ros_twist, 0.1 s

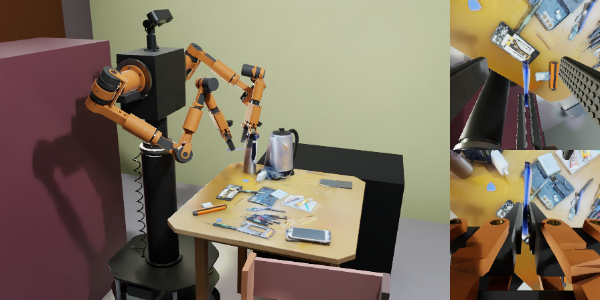R 348 45 240, 32 27 -91, 64 -77 0, 5. L 401 89 241, -16 -17 -97, 59 -80 4, 73. Camera 938 -1679 890, -32 88 -34, 94 34 0

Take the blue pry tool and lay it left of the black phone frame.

right_twist: {linear: {x: 0.000, y: 0.000, z: 0.000}, angular: {x: 0.00, y: 0.00, z: 0.00}}
right_gripper: {position: 0.000}
left_twist: {linear: {x: -0.029, y: -0.027, z: -0.018}, angular: {x: 0.03, y: 0.09, z: 0.18}}
left_gripper: {position: 0.073}
